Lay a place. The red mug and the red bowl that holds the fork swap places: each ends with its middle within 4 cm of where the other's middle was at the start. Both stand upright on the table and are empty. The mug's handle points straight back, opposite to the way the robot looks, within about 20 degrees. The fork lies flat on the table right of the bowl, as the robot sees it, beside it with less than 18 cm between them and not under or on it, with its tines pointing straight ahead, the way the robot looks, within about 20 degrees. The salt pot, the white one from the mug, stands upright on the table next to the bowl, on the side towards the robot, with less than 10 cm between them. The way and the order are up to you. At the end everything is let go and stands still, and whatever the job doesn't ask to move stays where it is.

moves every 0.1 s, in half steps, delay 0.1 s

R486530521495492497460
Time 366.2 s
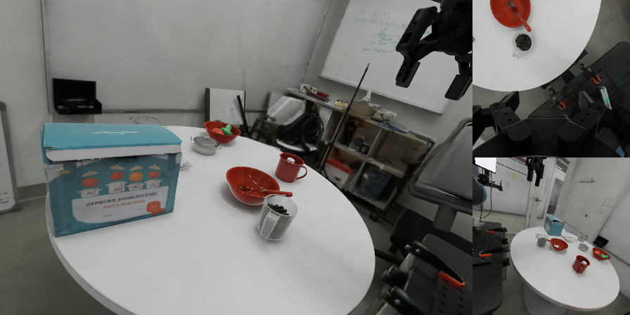C524 R577499349503600498600497507085

R470560544491484494460
R450604574482472489460
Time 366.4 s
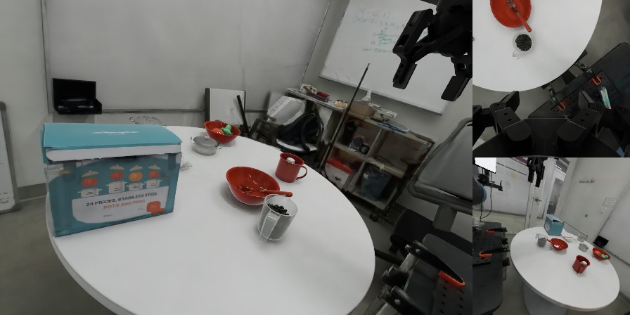C524 R575502351504600496600496509077

R440622588480466489460
R439628589476464488475
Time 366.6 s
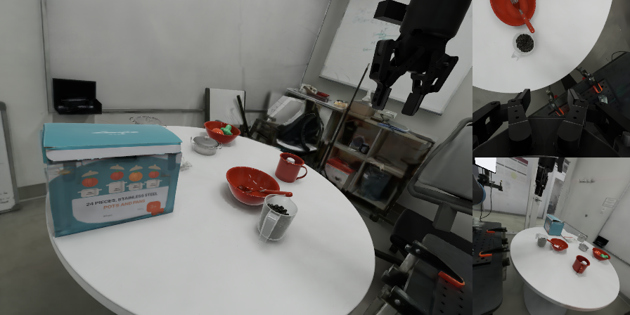C524 R569514360509599490597493521044

R443618582478466490485
R446612579477470492494
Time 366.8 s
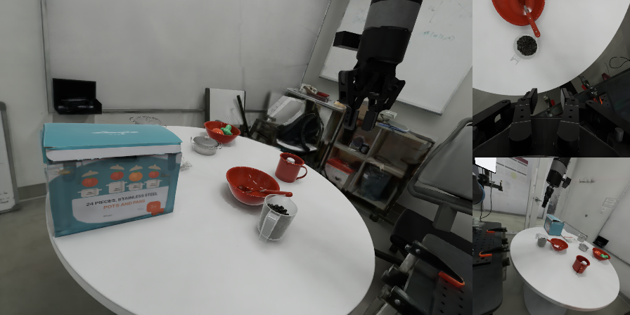C524 R565522366513598486595492530032

R444614578479470492500
R444614578479470494500
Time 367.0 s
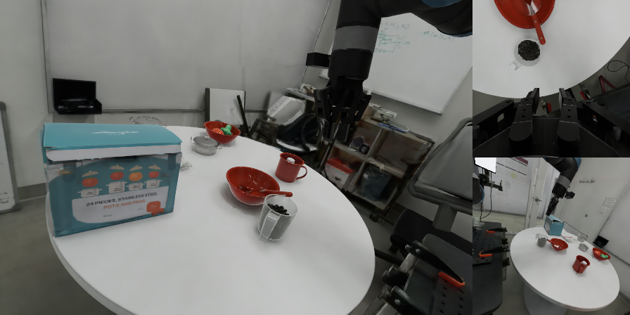C524 R559535376517596479591492541029

R445612576477470494500
R446612579476470496500
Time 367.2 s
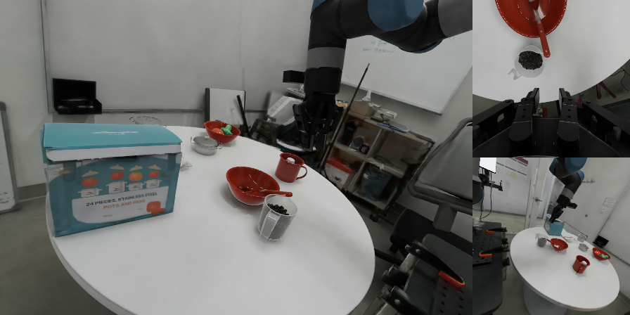C524 R555543381520595476587493548029

R447612577477470494500
R457592561480476497500
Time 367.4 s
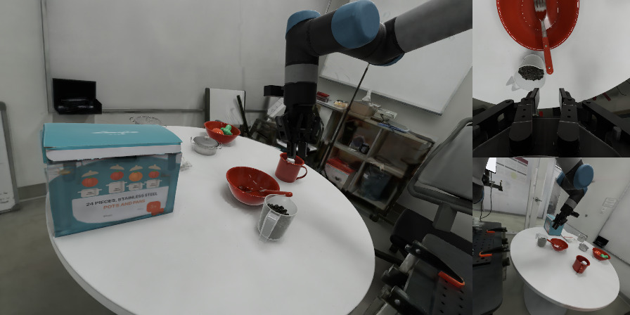C524 R550553388524593471582496556029

R467570545485482496500
R484538523490492499500
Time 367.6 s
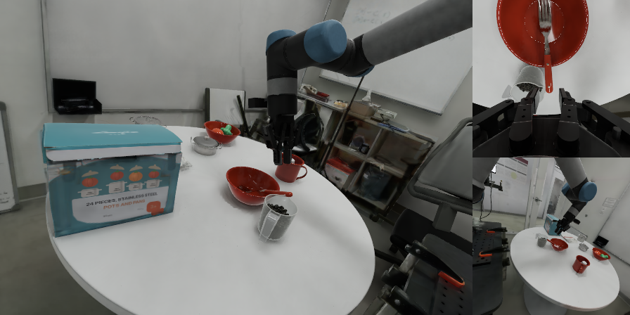C524 R546561394528591468578499563029

R491522510494496498500
R499506498
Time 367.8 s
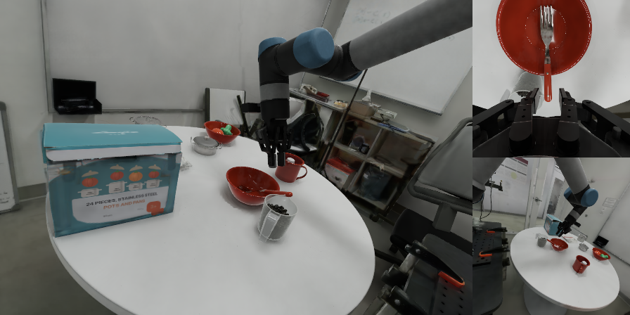C524 R545564397529590466576500565029

R501504496
R503502495
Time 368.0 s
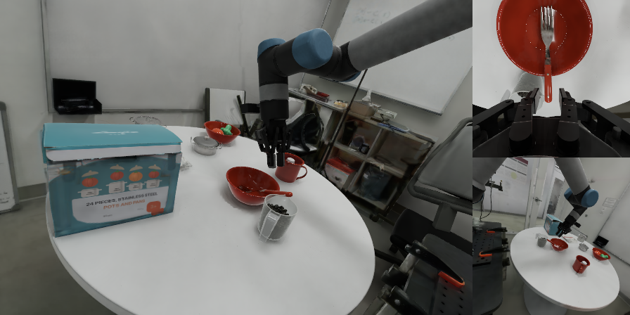C524 R544564397529589466576500565029

R503502495
R501502496
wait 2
R503502497
hold
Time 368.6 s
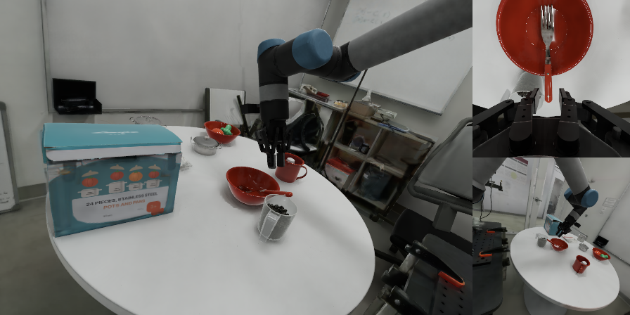C524 R545564396529589466576500565029

hold
hold
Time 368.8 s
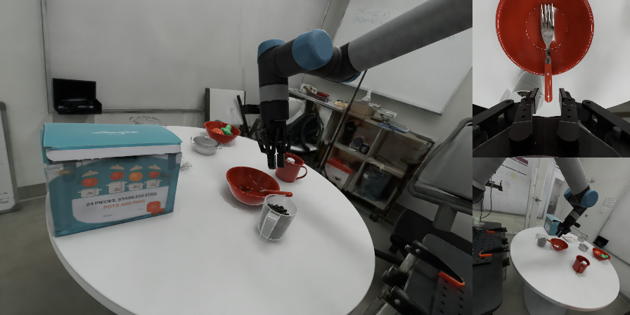C524 R545564396529589465576500565029

hold
R512538478495498497500
R522578456492496492500
R527590453492496492500
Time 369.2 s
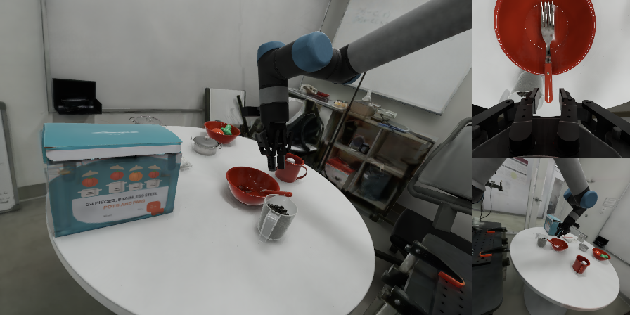C524 R546568394530588464576500565029

R523572467
R514538485
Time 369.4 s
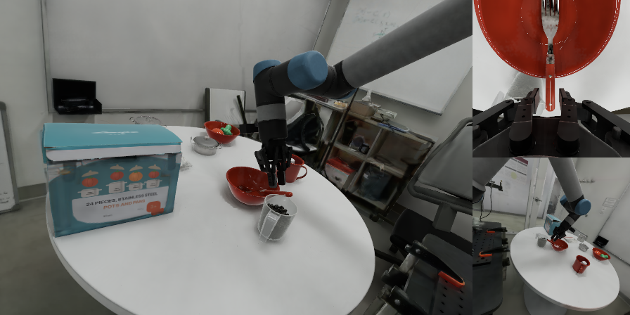C524 R548576390533587463575500566029

R508522492501500502500
R502508499
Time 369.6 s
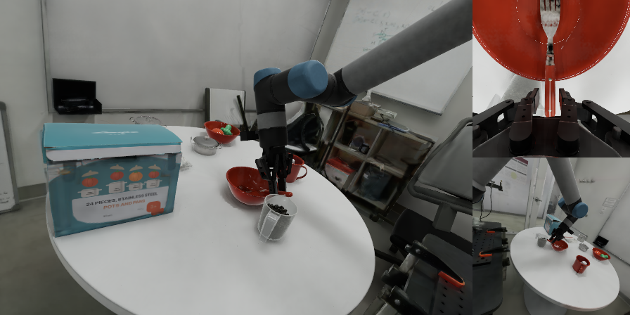C524 R549579389533587463575500566029

R502506499
R500500500500500500492
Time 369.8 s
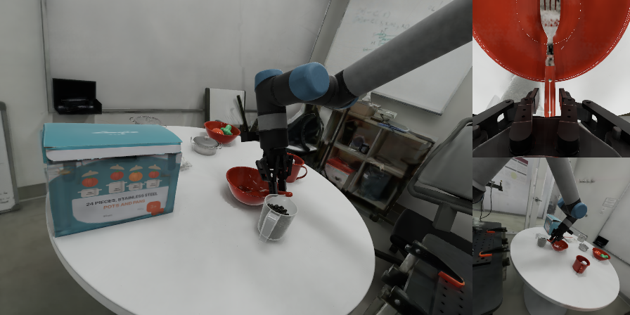C524 R550580388532587463575500566029

R500500500500500500492
R499500502500500500471
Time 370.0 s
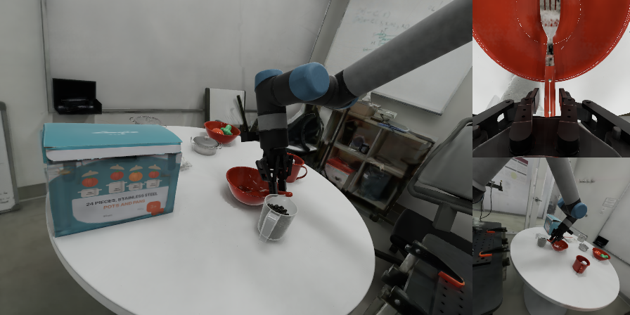C524 R550580388532587463575500566025

R499498502500500500478
R499498502500500500479
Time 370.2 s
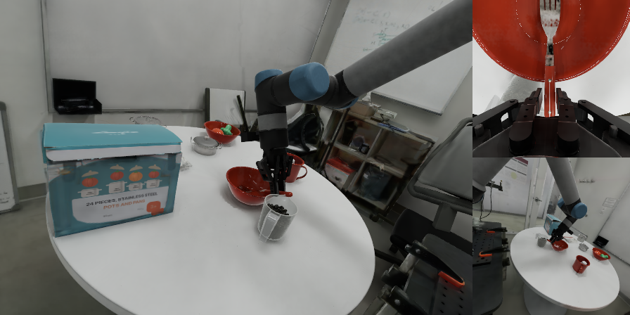C524 R550580389532587463575500566018

R500500500500500500484
R499500502500500500485
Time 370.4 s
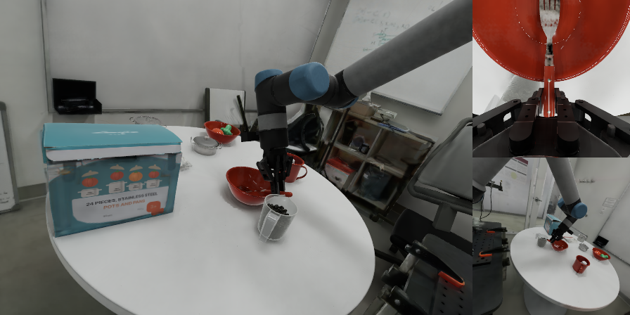C524 R550580389532587463575500566015

R499500502500500500485
R499460504520500518490
R498422506540500535490
R535404555550500544490
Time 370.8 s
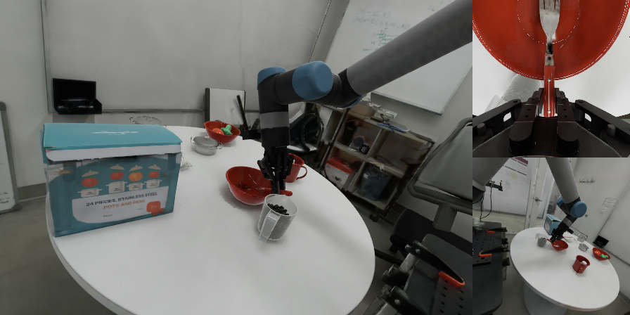C524 R550576389527591469575500566015

R570416603547498541490
R599462636527496524490
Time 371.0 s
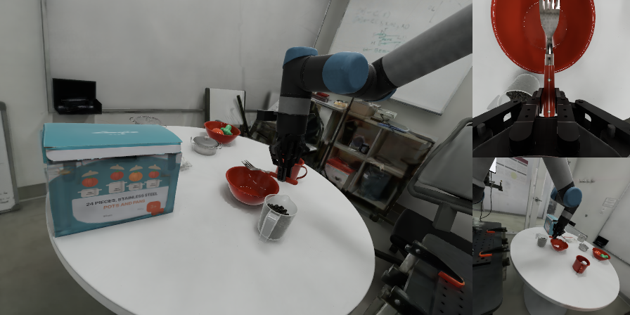C524 R555566397511599488575500566015

R600496632510496509490
R595518628498496499490
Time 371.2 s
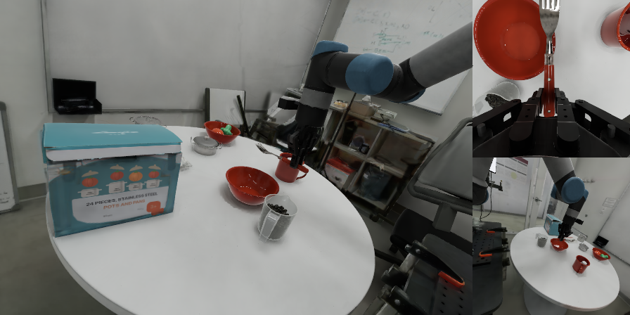C524 R564565410507599493574500568015

R592512623501496502490
R588506620503496505490
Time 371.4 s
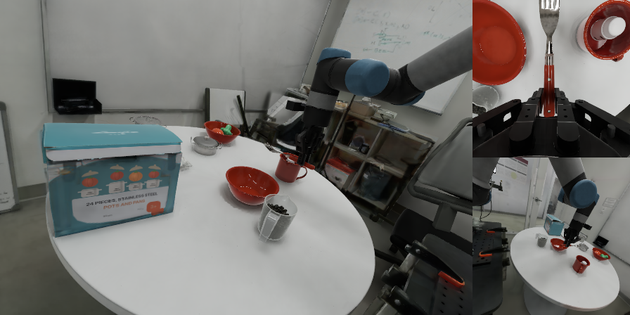C524 R571566418507599493573500568015

R589506618505496505490
R588504620507498506490
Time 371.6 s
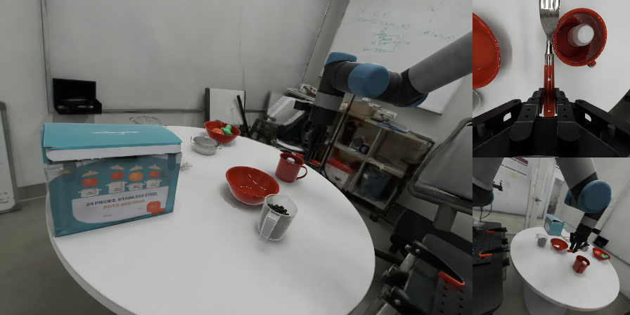C524 R579566429505600494572500569015

R589506618507496506490
R586512620507496506490
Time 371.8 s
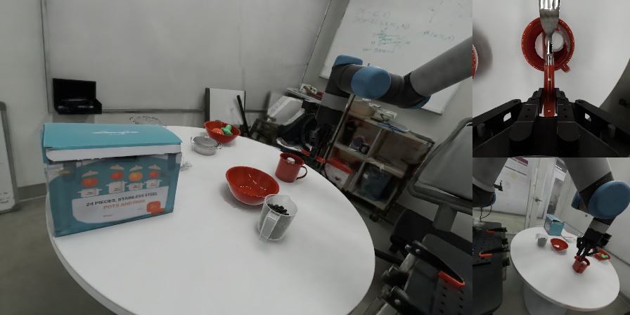C524 R587566440504600496572500570015

R587522618505496505490
R571572599505498505490
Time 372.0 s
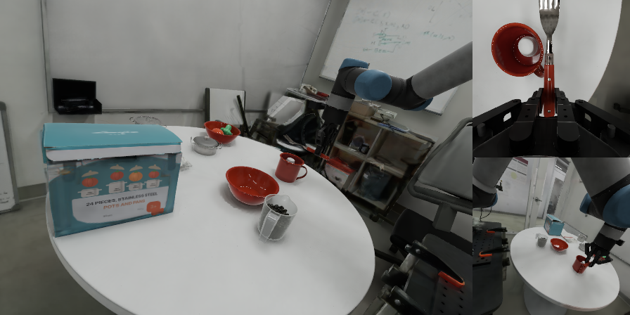C524 R595567451502600498571500571015

R560618580
R526636536
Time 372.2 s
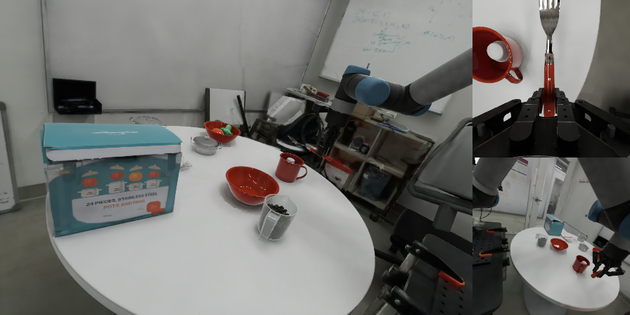C524 R602577461500600500570500571015

R504620507
R491576487
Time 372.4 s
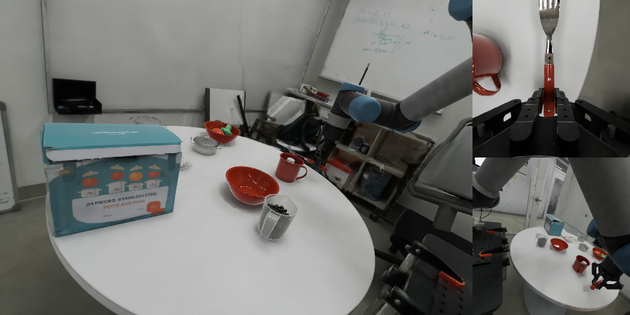C524 R604588463500600500570500571015

R492546490
R496520493
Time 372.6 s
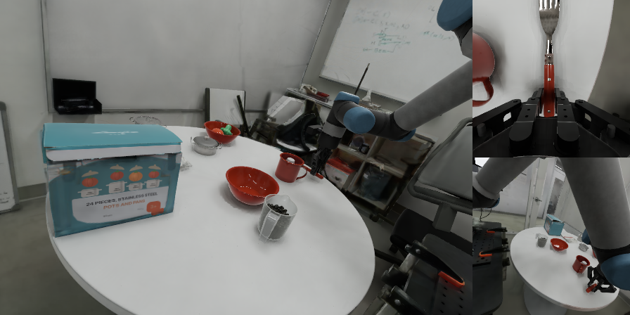C524 R603593462500600500570500571015

R495518495
R497512495
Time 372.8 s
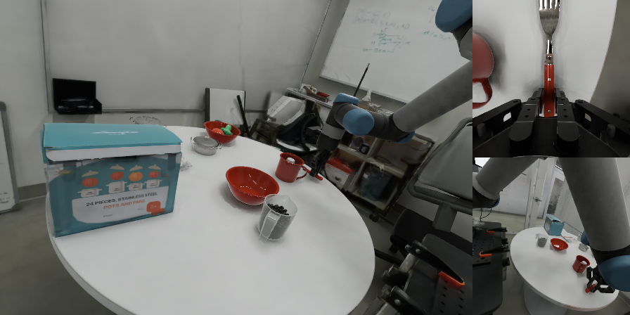C524 R603594462500600500570500571015

R497510497
R497506497
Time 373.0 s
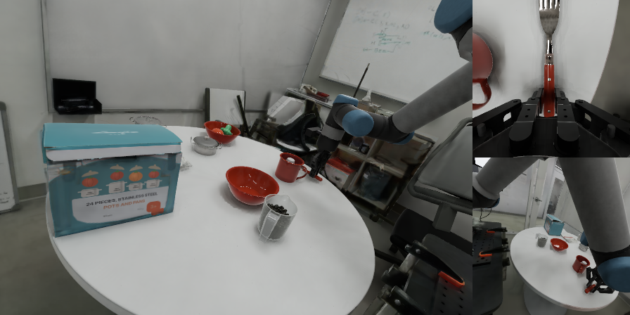C524 R603595462500600500570500571015

R497506497
R497504497
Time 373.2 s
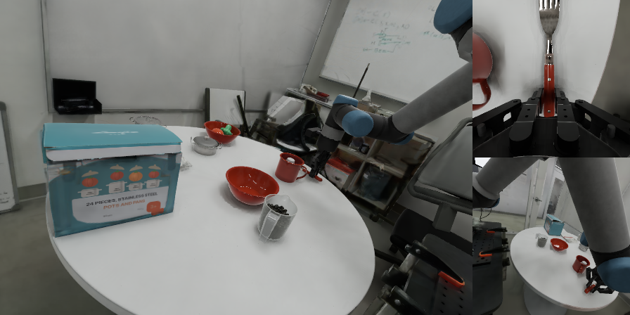C524 R603595462500600500570500571015

R497504497
R499504498
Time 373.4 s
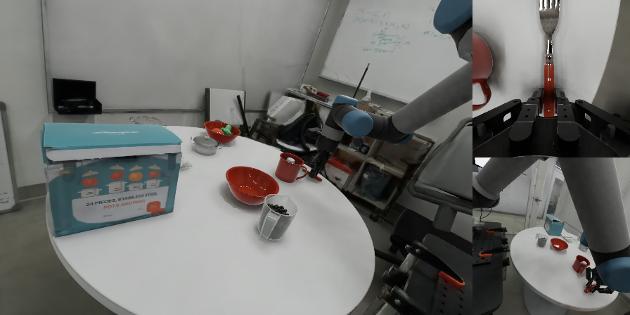C524 R603595462500600500570500571015

hold
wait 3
R500498500500500500519
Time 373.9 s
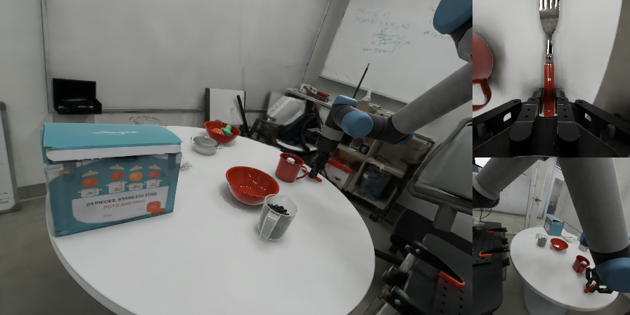C524 R603595462500600500570500571015

R500496500500500500519
R500460500500500500519
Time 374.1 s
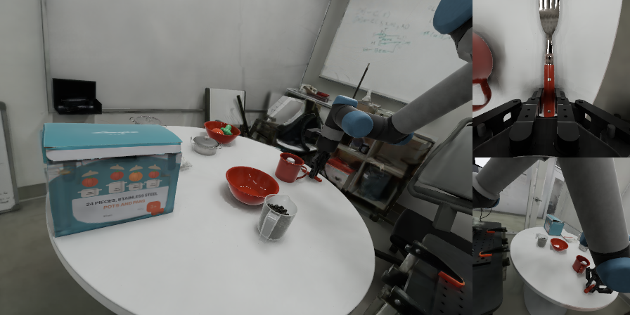C524 R603595462500600500570500571019

R498424499500500500511
R485372496502514501500
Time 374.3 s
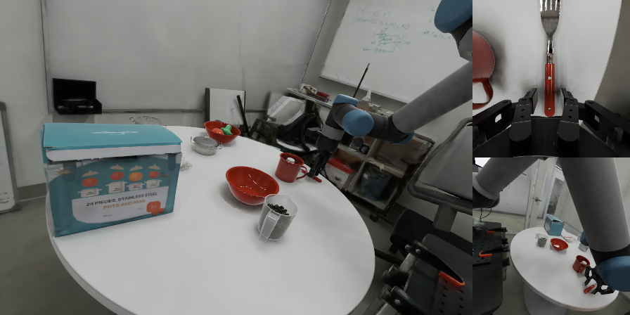C524 R603590461500600499570501571034

R470348490502528501500
R424372474502570501500
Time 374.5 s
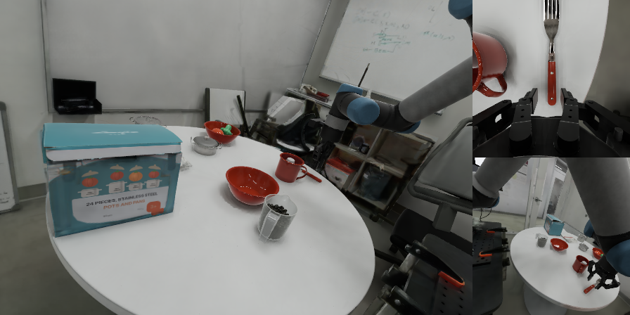C524 R601581461500600499573501568034

R388416460500602500500
R370480453501618498500
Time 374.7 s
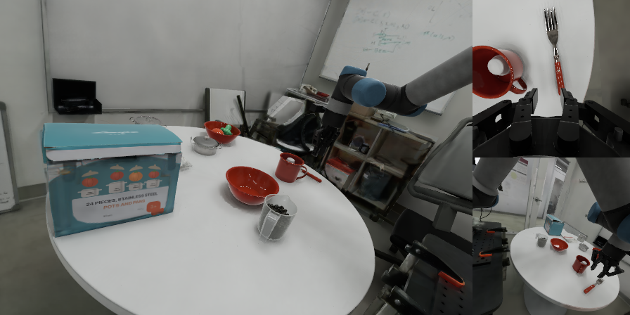C524 R594571458500600499587501550034

R379512456501610498500
R413522469502578499500
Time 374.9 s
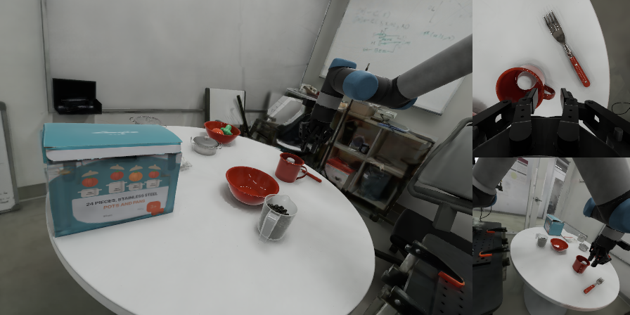C524 R582570454500600499599500514034

R442510478502554501500
R473500491500524500500
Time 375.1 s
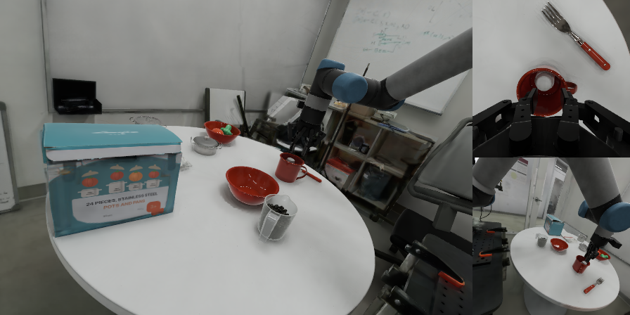C524 R574572451500600500599500490034

R485498494500514500500
hold
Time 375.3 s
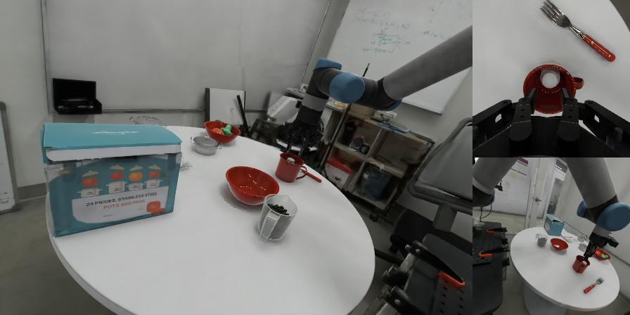C524 R572572450500600500598500482034

R500498500
R501496502
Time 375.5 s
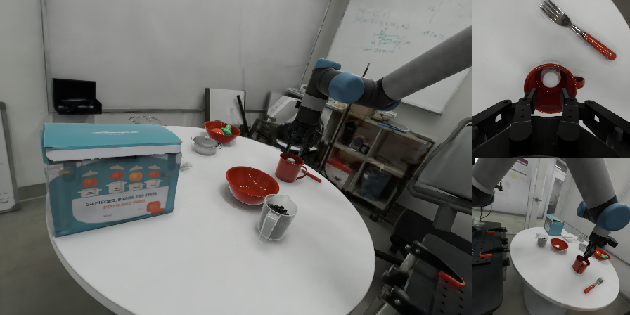C524 R572572449500600500598500481034

R501496502
R501496502
R501496502
R501496502
R501496502
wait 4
R500522500
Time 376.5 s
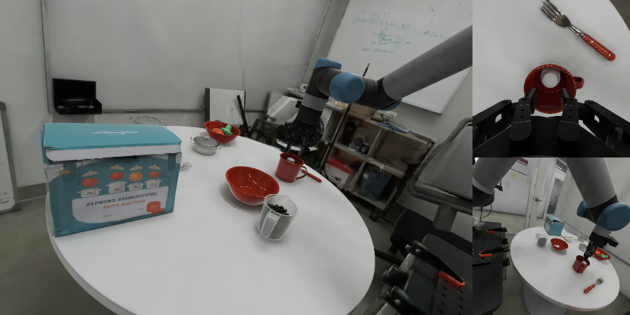C524 R572572450500600500598500481034

R500546500
R500554500
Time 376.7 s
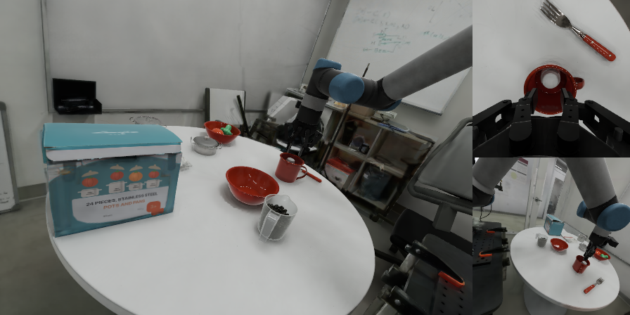C524 R572575450500600501598500481034

R501546498
R502532499
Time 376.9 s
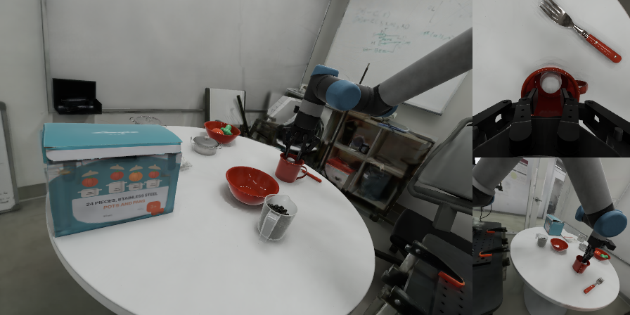C524 R572577450500600501598500481034

R502526501
R503518505
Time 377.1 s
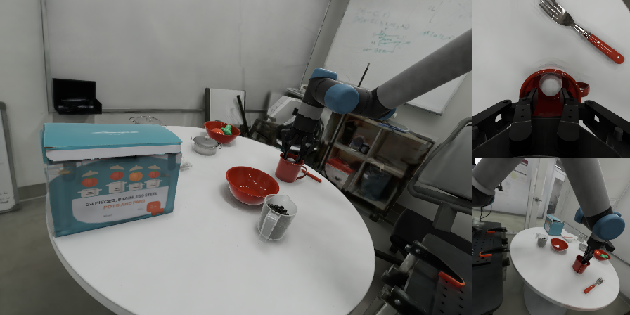C524 R572579451500600501598500481034

R502512507
R501508502
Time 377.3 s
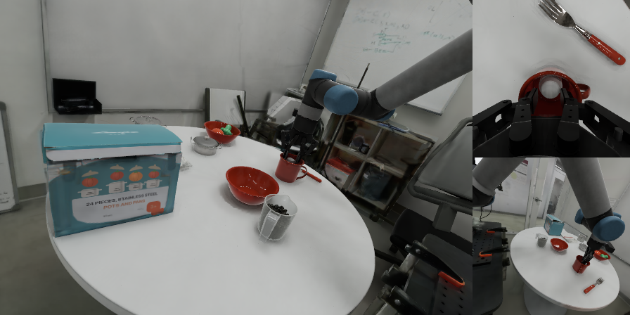C524 R572580451500600501598500481034

R501508498
R501508496498498499466
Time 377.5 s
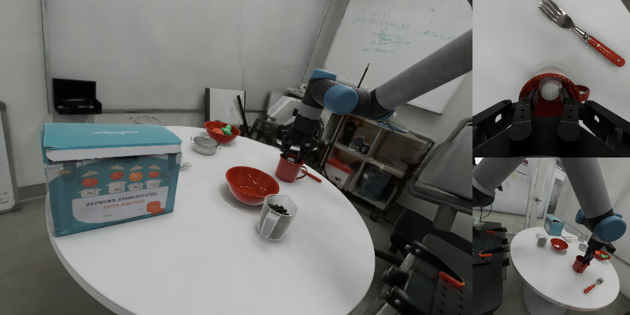C524 R572580452500600501598500481034

R501508496498498499466
R499508496498500499467
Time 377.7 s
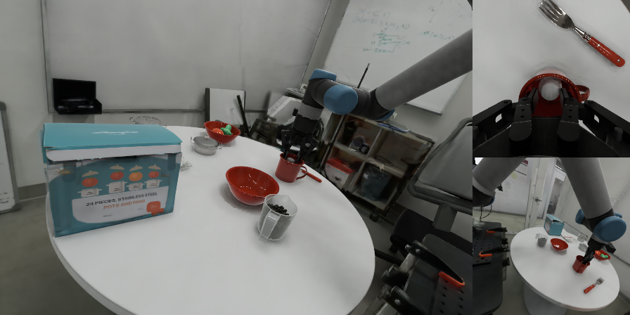C524 R572580452500600501598500482029

R499502496498500499474
R499504496498500499474
